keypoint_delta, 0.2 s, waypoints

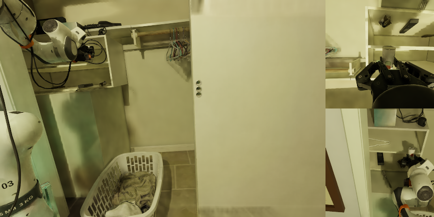R -490 -183 1036, -2 22 97, -100 1 -3, 41. Camera 867, -2 23 97, 100 9 0

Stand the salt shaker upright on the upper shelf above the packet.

R505498533460449505540448507
